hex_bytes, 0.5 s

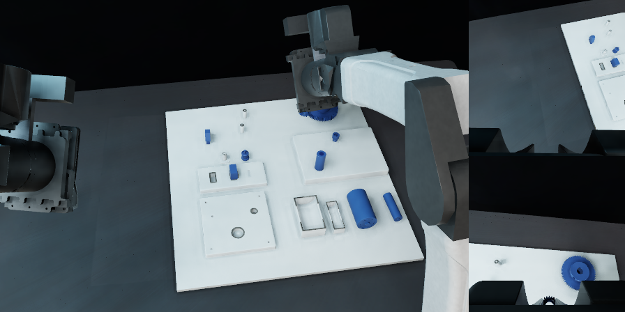R 116 626 652, -16 68 72, 98 0 22, 13. L -232 530 378, 7 79 61, 99 0 -11, 30. Camera 708, -1 76 65, 100 2 0

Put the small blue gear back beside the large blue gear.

7318278F57F87B0803FFF80080080080080080099B
